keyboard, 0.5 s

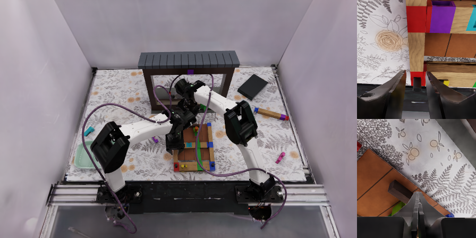R 41 906 544, -16 98 13, 69 2 72, 0. L -36 884 358, -2 100 8, 100 2 4, 26. Camera 949, -2 86 51, 100 2 0

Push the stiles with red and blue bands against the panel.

L> d1 f13 w2 x1
